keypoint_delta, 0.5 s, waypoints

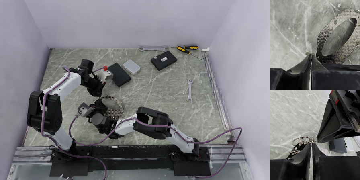R -187 878 445, -45 11 89, 59 -71 38, 3. L -177 871 486, 47 87 18, 59 -15 -79, 3. Camera 957, 2 86 51, 100 -3 0

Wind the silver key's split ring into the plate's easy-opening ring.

R501501500503497502498503498 L500501500499500503504498496
